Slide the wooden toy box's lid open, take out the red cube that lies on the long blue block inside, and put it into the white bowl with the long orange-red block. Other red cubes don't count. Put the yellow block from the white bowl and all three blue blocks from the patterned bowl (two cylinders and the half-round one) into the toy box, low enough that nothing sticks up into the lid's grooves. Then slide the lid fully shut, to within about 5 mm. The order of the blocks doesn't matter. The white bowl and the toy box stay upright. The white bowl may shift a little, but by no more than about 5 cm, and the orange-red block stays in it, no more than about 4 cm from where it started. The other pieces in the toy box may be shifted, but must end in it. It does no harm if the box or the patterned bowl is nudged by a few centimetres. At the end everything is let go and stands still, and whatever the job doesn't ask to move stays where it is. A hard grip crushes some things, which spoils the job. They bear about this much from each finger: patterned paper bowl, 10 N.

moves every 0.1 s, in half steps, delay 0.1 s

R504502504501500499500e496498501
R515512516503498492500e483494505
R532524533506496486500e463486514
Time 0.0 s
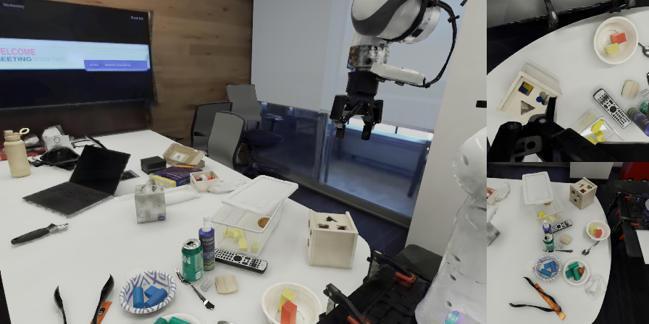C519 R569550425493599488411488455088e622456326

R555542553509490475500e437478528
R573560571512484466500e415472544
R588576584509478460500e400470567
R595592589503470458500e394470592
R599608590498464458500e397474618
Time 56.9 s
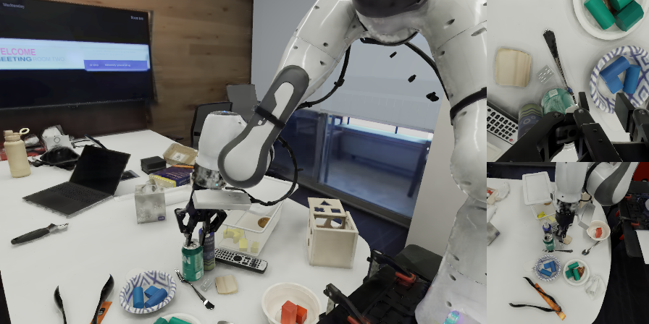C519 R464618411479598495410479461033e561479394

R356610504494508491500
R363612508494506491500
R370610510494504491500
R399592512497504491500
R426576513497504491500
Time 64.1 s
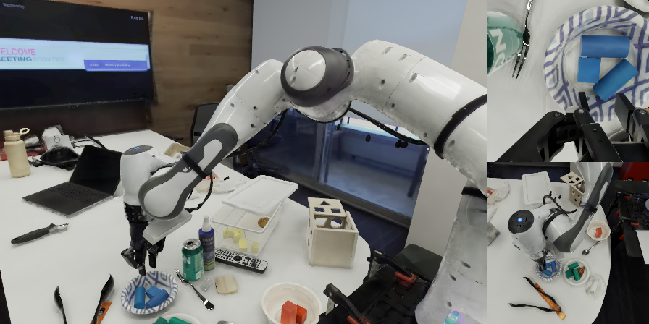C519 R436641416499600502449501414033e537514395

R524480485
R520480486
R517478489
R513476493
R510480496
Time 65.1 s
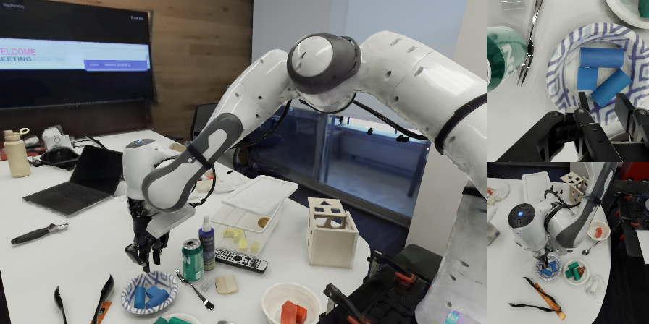C519 R440637413501600500449500414033e539509396

R494504503
R494504503
R494504503
R494504503
R494504503
R494504503
R497524503
R499546504501504501500
R500564506500504503506
R497576508500504503506
R493572510
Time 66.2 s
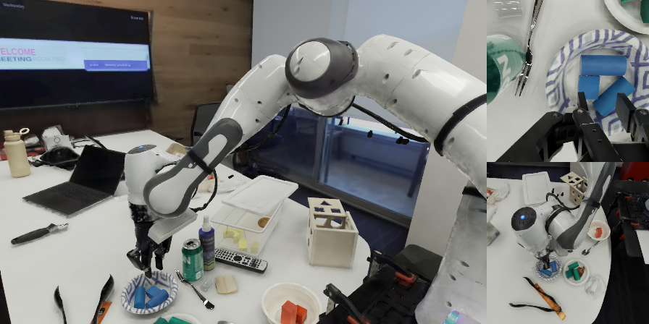C519 R442643413502600498448500415039e538512396

R487564510504502504500
R483552508506500506500
R480544508506498506500
R480530508506498506500
R482520510507498504500
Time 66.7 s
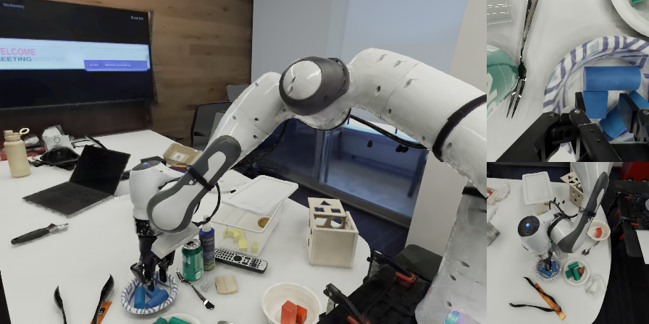C519 R443653412503600496446498416039e537519397

R484512513508496506500
R484506513508496506500
R486506511507496504500
R487506510507496504500
R490506507506498503500
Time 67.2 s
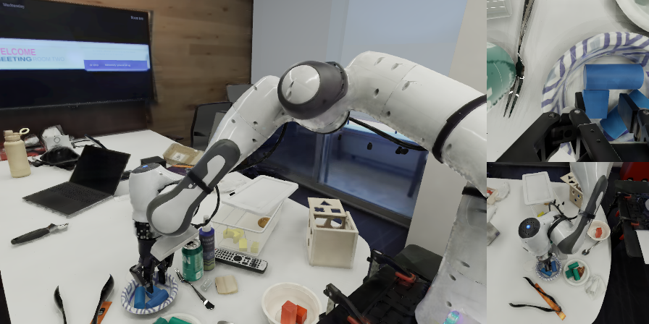C519 R442653413502600497447499415039e537520397

R493506504
R497504503
hold
hold
hold
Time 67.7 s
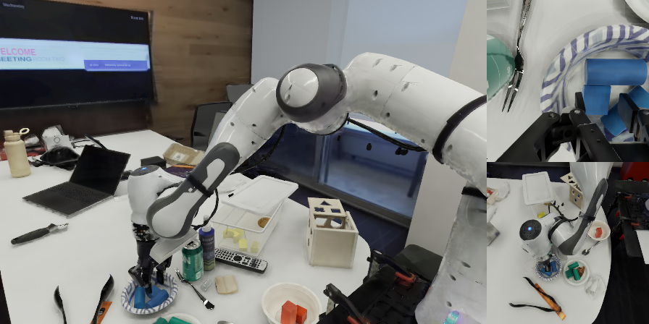C519 R441654414501600500447500415039e536521396

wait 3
R501504499
R501510499
R501516499
R500520500
R499522501
R496522501
R496522501
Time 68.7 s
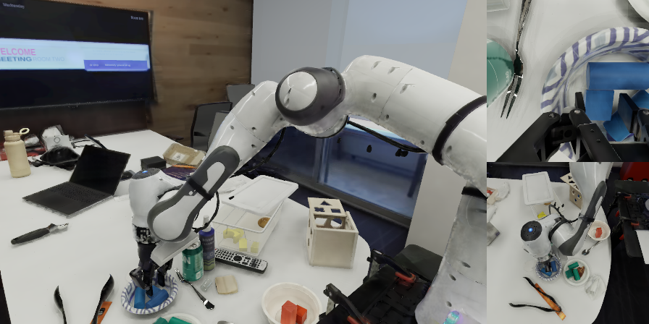C519 R441657414501600499447500415039e536523396

R496522501
R496516501
R496510501
R497506500
R497502500
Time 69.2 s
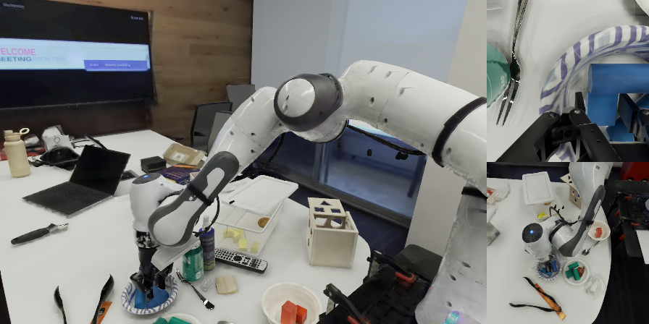C519 R441660414501600499447500415039e535525396

hold
hold
hold
hold
hold
R500500500500500500460
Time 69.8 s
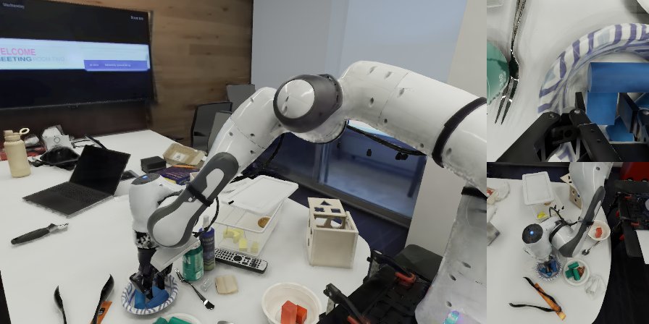C519 R441660414501600500447500415039e535526396

R500500500500500500460
R500500500500500500464
R500500500500500500472
R500500500500500500472
R500500500500500500472
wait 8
R500488500
R500474500
R500450500
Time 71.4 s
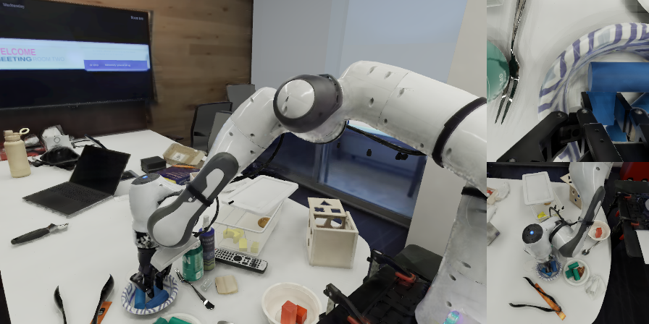C519 R440660414500600500447500415028e535525396

R501426499
R507398496
R517378489497498497490
R562370484493490496490
R606370483489480491490
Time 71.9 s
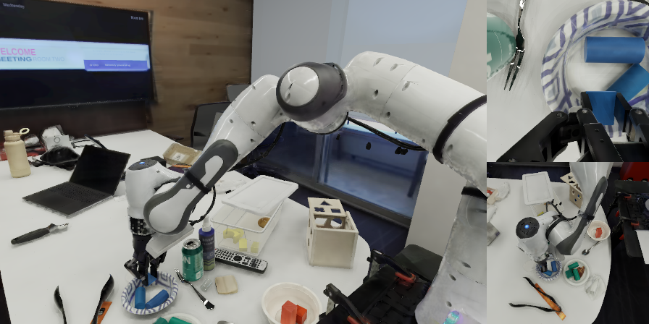C519 R436646416496600502448500415028e538516397

R644374485486472491490
R664376485485468490490
R677382486485464490490
R681386485486462491490
R687402491486460491490
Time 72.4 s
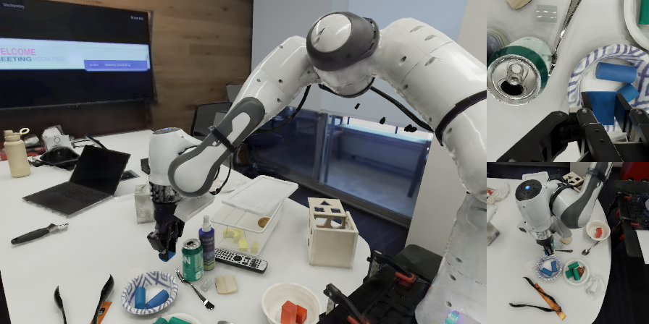C519 R455628419498600495464494407028e554497403

R691416498486460491490
R692438510486460491490
R689456519487462493490
R685470526487462493490
R681480527487462493490
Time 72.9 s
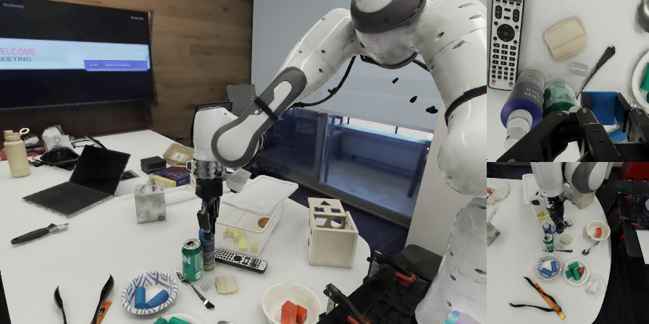C519 R484619427500599488486488402028e574483407

R674484529487462493490
R668484529486462494490
R664482530486462494490
R661482530486462494490
R661482530486462494490
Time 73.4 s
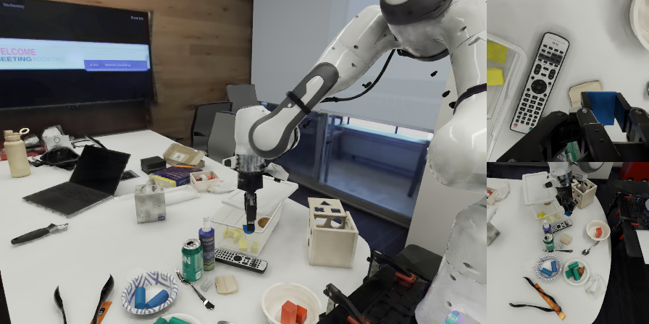C519 R510619438504598483505483402028e590479410

R658482530487462496490
R657482531487462496490
R655482533487462496490
R655482536489460494490
R654484537489460494490
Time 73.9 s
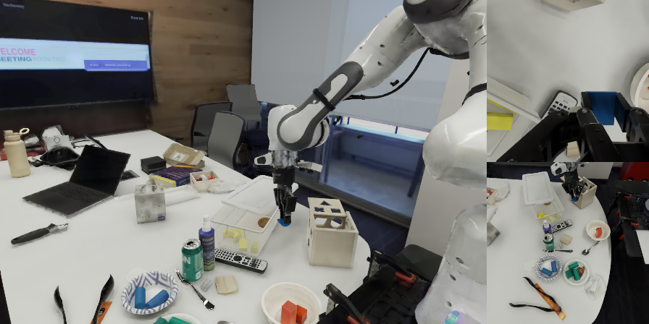C519 R541620451509597477527475407028e605478409

R652484538489460494490
R651484543487460496490
R645486545487462496490
R642488545487462496490
R616490535489468494490
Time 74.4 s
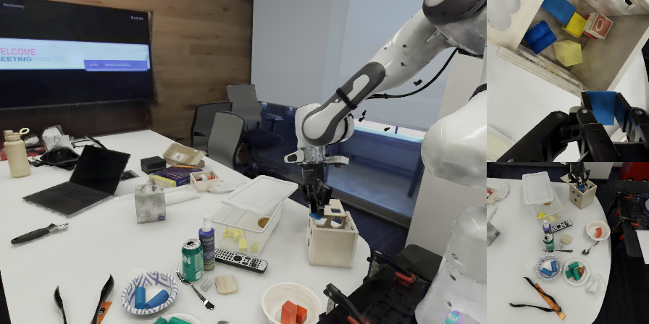C519 R566619460514596475544471415028e615478408

R589492525490474496490
R555494510490482496490
R531496500492486497490
R517496495493490499490
R510496490493492499490
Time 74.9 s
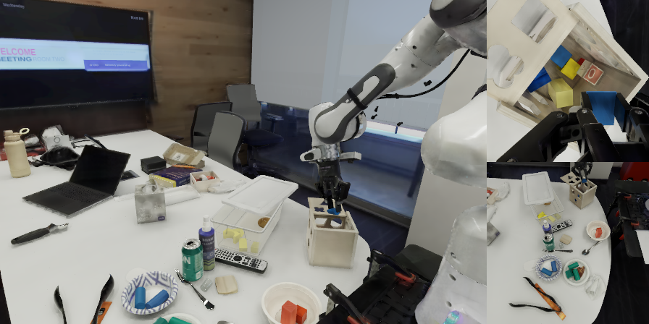C519 R579619466518595474553468421028e619479408

R510494487493494499490
R510494487494494497490
R510494487494496497490
R510494487494496497490
R507494490496496499490
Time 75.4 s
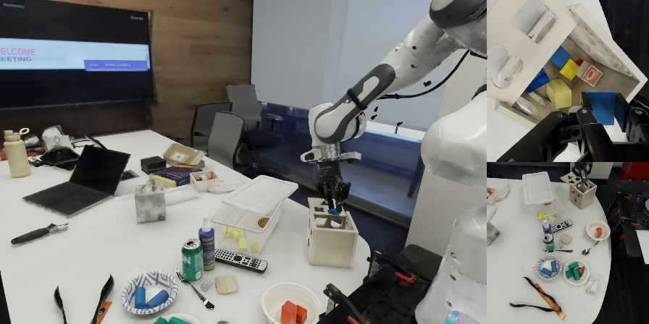C519 R580619466519594474554467422028e619479408

R503494494
R500496497
R497496497
hold
hold
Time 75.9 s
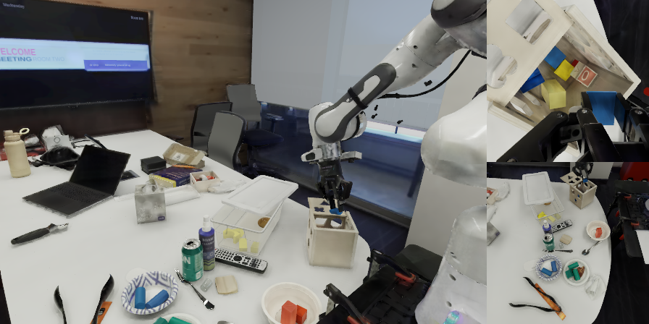C519 R581618465520594472555466424028e619479408

hold
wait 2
R504522496
R509542494
R513562487
R516578485
